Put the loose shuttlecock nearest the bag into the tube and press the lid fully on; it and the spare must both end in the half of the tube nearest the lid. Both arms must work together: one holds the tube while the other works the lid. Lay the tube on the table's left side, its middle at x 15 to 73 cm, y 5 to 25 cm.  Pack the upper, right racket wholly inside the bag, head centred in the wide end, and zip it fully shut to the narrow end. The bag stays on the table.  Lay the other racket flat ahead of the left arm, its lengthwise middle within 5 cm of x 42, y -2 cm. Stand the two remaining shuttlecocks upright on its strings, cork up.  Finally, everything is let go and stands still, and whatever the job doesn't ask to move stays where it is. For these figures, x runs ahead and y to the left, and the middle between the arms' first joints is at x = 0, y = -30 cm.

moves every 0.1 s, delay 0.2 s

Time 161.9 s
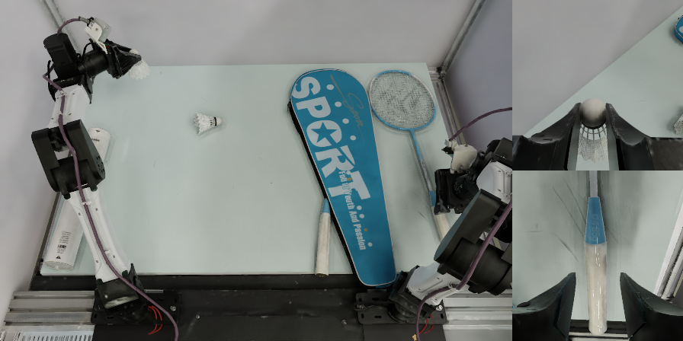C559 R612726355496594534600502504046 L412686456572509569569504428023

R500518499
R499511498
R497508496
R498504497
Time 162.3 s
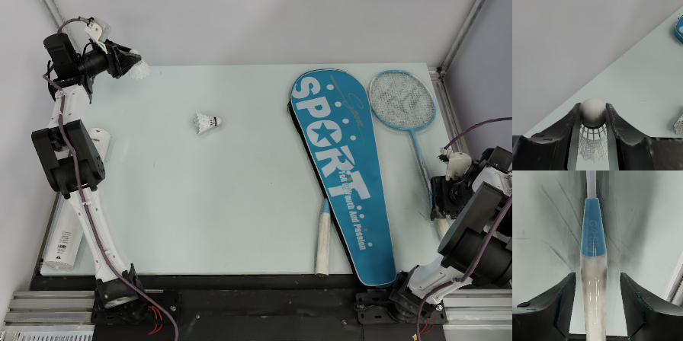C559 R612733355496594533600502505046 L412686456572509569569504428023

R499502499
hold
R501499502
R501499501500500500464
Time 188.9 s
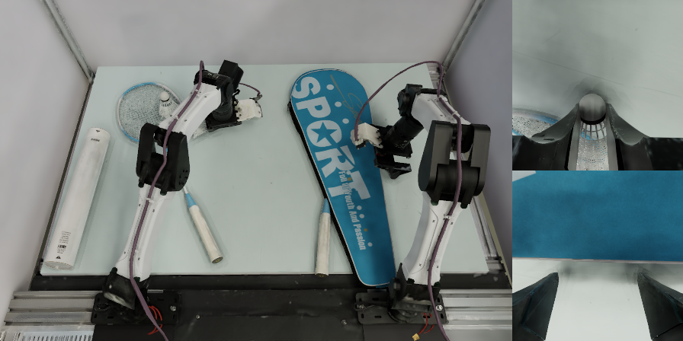C559 R584734392473596497500504600084 L461732429496596528523528407022

R482499503 L492435522518485485490
R474499505 L490433524520483482490
R469499506 L488424531524482480490
R476499506 L493426527522486484490
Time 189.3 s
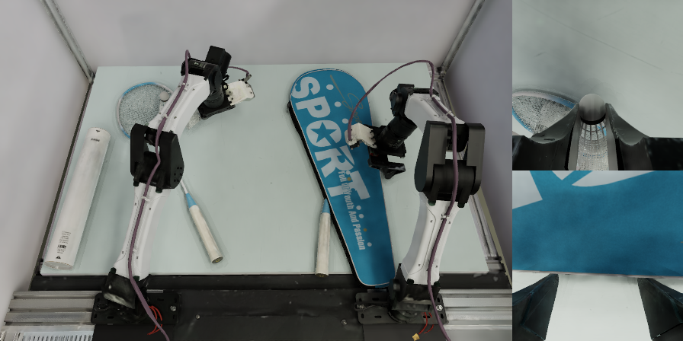C559 R580734393474596496500504600084 L457725434500594535538533413022

R476499507 L493426526524486483490
R475499509501502501500 L492428524524486482490
R469499511502502501500 L487425525526485480490
R474499511 L494426523525489483490
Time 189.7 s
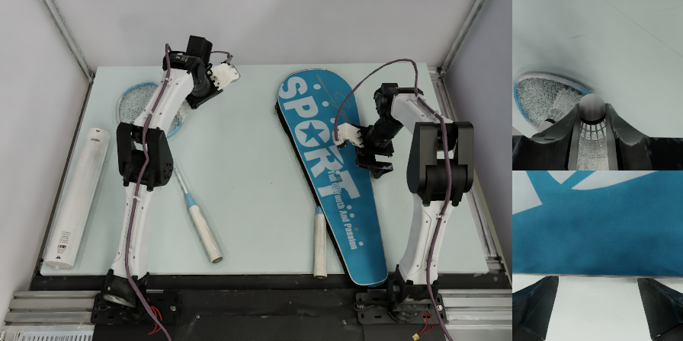C559 R573734393475597495500505600084 L450719440504589545555536424022

R483500510502502502500 L498431520522492488490
R483501511501503502500 L496432521523491487490
R477501514501503502500 L491432521524489484490
R468501516501502502500 L484429522527486481490
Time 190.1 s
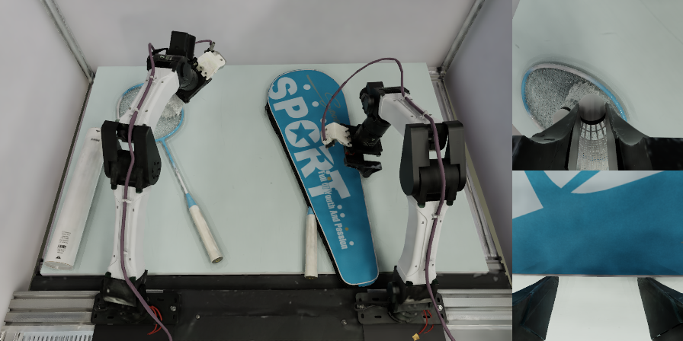C559 R566734393476597496499504600084 L444713444507583555567537436022

R472504512 L487427521525489484490
R482506507 L492427520523492488490
R483506506499502502500 L494426521525492487490
R477505509499502502500 L489428519527491485490
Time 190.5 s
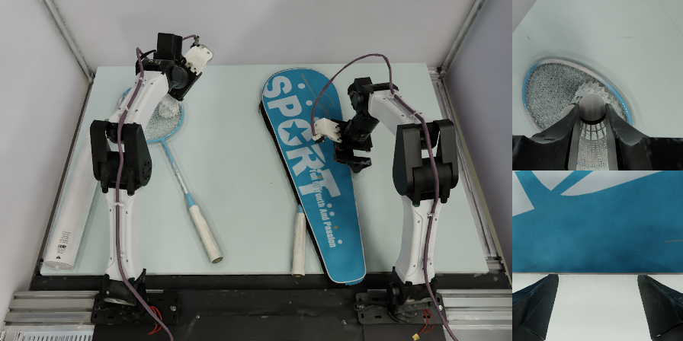C559 R559732396476597498500502600084 L438711446509577563577535447022

R472505510 L482427519530489482490
R476504507 L485426519528491485490
R485504503 L491425520525493489490
R494503501 L503429517521497493490
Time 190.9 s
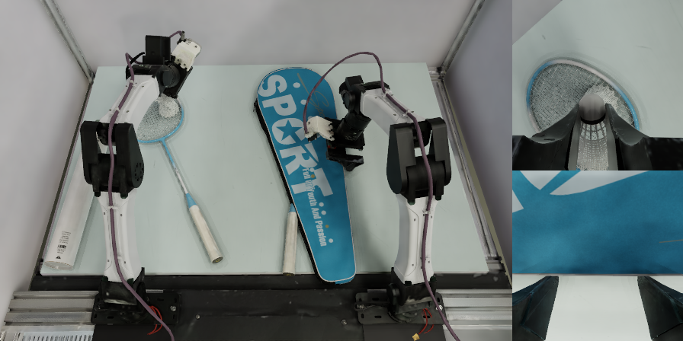C559 R554733399476597498501502600084 L434709448510570571585532457022

R490503503 L499430515523496490490
R491502503 L490429514527493486490
R492500503 L478426515531490483490
R493499500 L481426514529492486490
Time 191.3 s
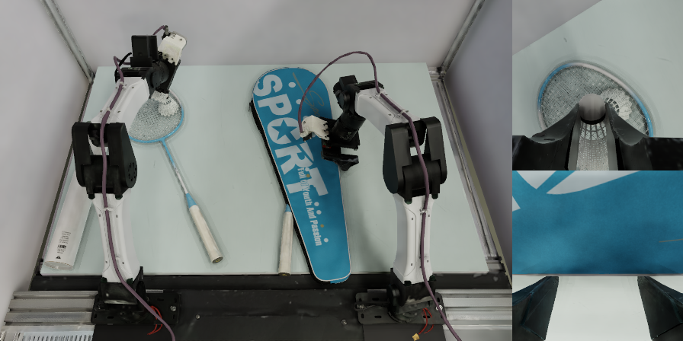C559 R552734399476597498502503600084 L429706451509563577589529465022

R495499500 L488423516526494490490
R495500499 L502425514522498494490
R495500499 L510429511519500496490
R503495497 L501430509523498492490
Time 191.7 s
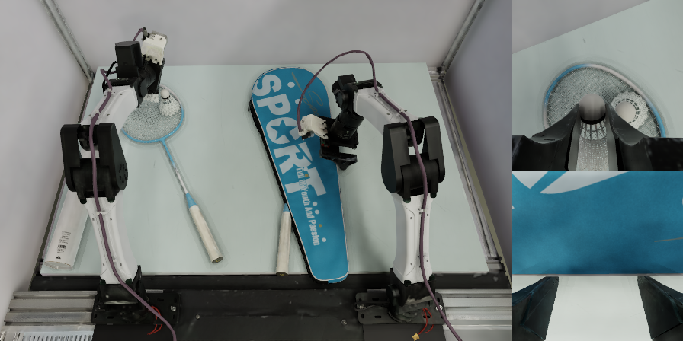C559 R552734400476597498502503600084 L420705452507553584595523477022

R511489495 L488428508528495488490
R518484490500499503500 L475431505532493485490
R523479486501499504500 L465438504534492483490
R519478473502499506491 L458444501534492483490
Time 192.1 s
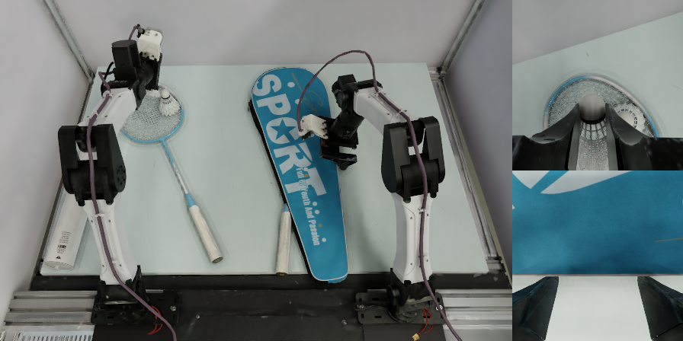C559 R552734400475597497503503600084 L420700453509544589596519481022

R511477462502498508491 L460445498535493483490
R501481455503497509489 L472448497533495487490
R495486456505497509495 L482449497531497490490
R495491459506497509500 L487453497529499493490
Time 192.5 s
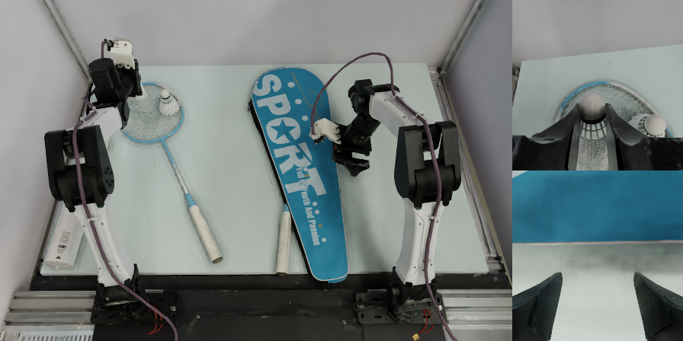C559 R558730390471596494505507600075 L406701450504526597600506495022

R495493461506497509495 L491465498524500495490
R496493463507498510495 L495480499519500497490
R496494462506498510500 L495494501514500499490
R497495471506498508500 L497501502510500499490
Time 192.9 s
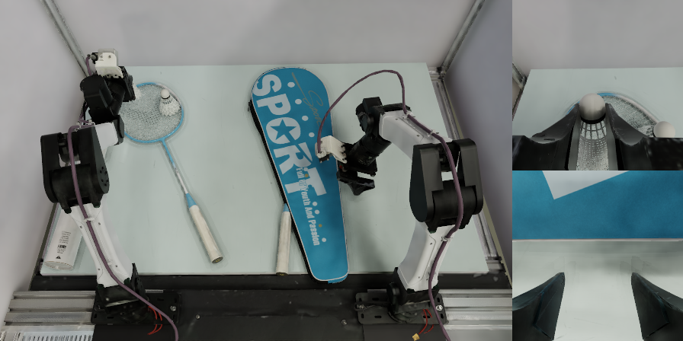C559 R557729374464593494504508600068 L402699448503508600600499498022

R497495472506498508495 L498507502507500500490
R498497469506498508495 L498506502507499500490
R498498460505498508500 L497506502507499501490
R499497468505498507500 L497504502506499500490
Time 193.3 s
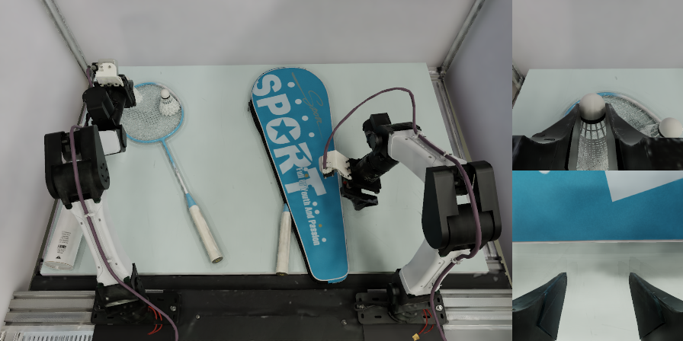C559 R556728363458591495503507600064 L401704447503503600600498497022

R498496469505498507495 L497503502505499500490
R498499467504498508495 L497499502506499500490
R498501457503498508500 L497497502506499500490
R498500465503498507500 L497497502505499500490
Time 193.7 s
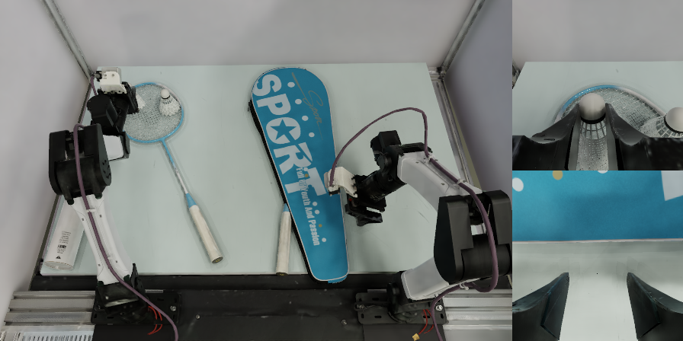C559 R556727351453588497503505600059 L401710447503502600600498497022

R497499467503498507500 L497496502505499500490
R498501468501498506500 L497493502505499500490
R498503465500499506500 L498492502505499500490
R498502469500498505500 L498492502504499500490
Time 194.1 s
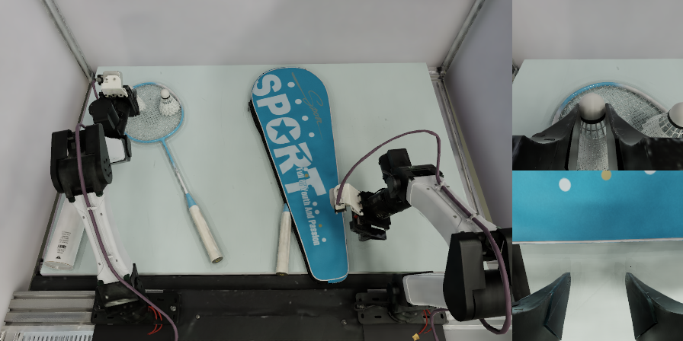C559 R556726341448586500503502600057 L401712447503501600600498497022

R498502473499498505500 L498492502504499500490
R499503477499498504500 L497492502504499500490
R499504479498498504500 L497493502504499500490
R499503482499498503500 L497493502503499500490
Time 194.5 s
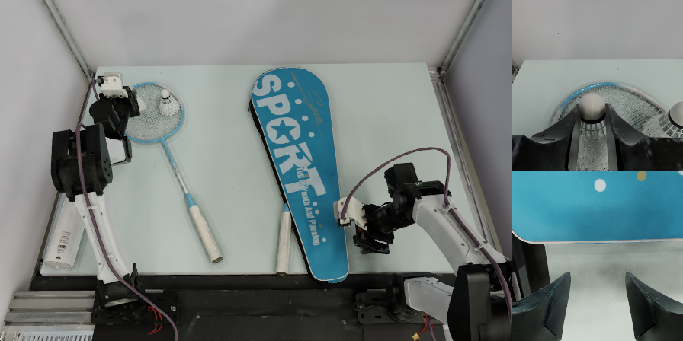C559 R556726334445584500503501600057 L401713447503500600600498497022

R500503485499498503500 L498492502503499500490
R501504485499499503500 L497491502503499500490
R502505484499499504500 L497491502503499500490
R502505484499498504500 L498491502503499500490
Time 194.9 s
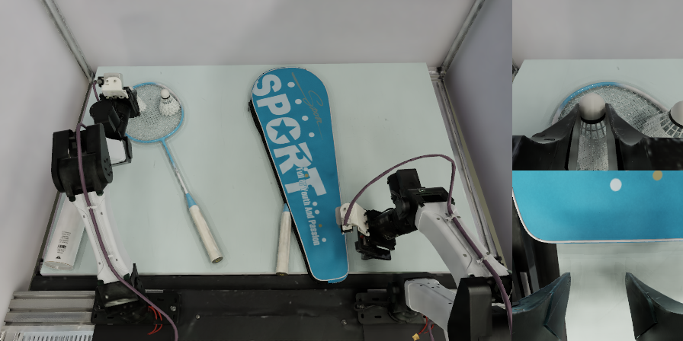C559 R556726330444583500503502600057 L401713447503500600600498497022

R501504486499498503500 L498492502
R499504489499497503500 L499493502
R498504491499497502500 L498495502
R498504492499498502500 L499496501
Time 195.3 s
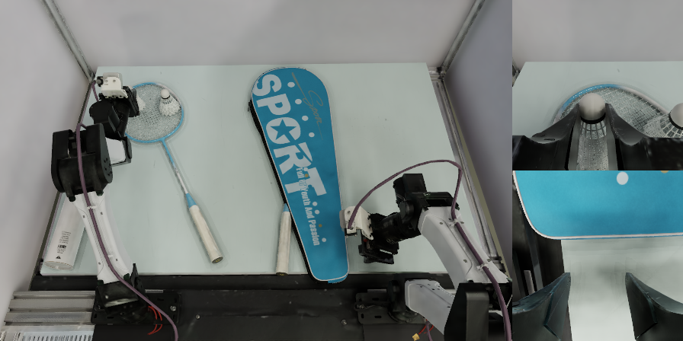C559 R557727329443582501504501600057 L401712447503499600600498497022

R499504492 L498496501
R499504492 L499497501
R499503494 L499497501
R499501497 L499497501
